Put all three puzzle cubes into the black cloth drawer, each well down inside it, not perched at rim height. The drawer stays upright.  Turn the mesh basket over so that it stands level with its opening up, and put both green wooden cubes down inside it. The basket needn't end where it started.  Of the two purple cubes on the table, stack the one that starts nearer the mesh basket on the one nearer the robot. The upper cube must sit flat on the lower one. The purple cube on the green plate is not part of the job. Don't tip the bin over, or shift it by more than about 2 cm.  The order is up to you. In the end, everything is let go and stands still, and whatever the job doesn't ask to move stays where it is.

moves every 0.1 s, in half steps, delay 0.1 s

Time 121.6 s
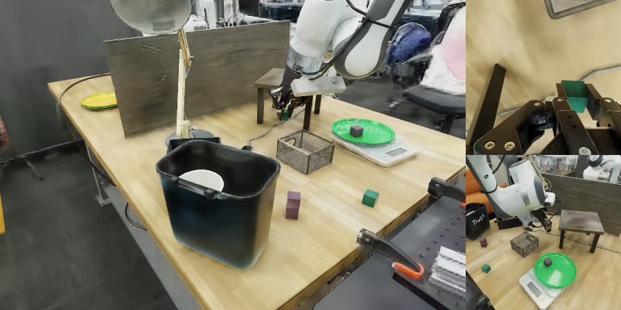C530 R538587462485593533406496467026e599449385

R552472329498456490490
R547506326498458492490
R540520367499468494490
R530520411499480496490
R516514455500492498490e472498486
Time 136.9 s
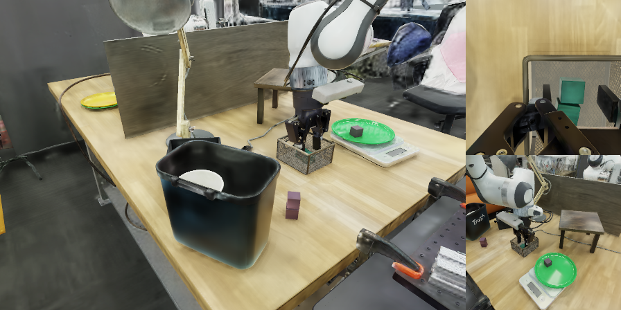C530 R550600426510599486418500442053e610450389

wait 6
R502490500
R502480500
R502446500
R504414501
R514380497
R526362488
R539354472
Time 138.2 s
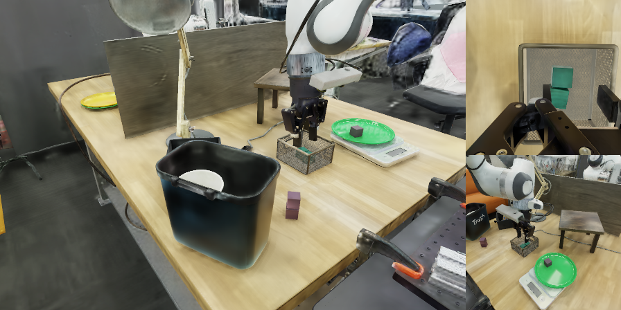C530 R546589428507599486419498442053e611445382

R549354457499502494500
R552390459500500492500
R551426465502500491500
R544462471502500491500
R535484475499502494500
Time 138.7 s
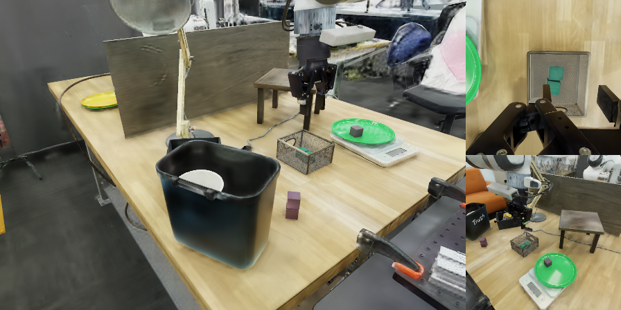C530 R549570424508599487419499441053e612433366

R528492481497502495500
R523496486
R520494489
R518494490
R516494490
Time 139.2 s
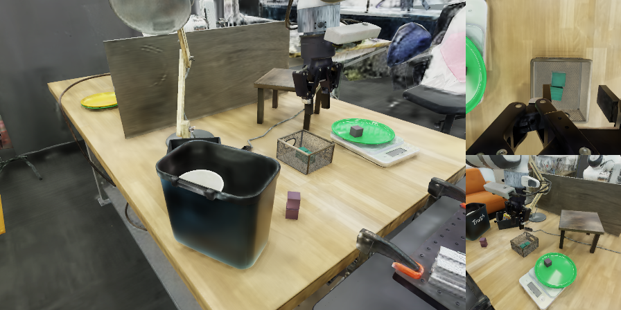C530 R551570423509599486419500442053e611432363

R511494493
R505494495
R501496498
hold
hold
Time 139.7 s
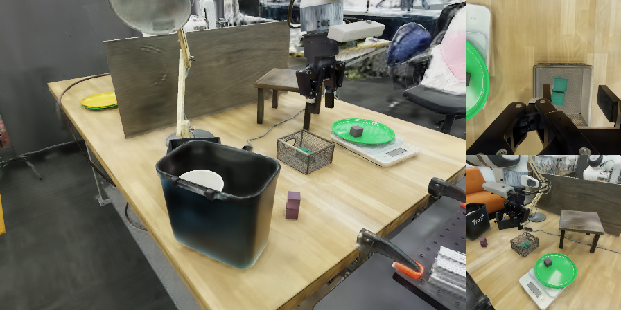C530 R553569422510598486419500442053e610431361

hold
hold
hold
hold
hold
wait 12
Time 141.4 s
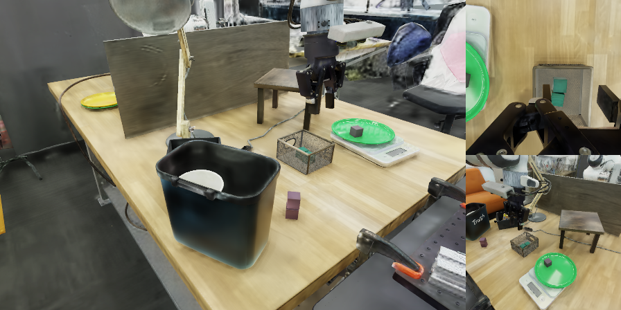C530 R553569422510598486419500442053e610431361

done
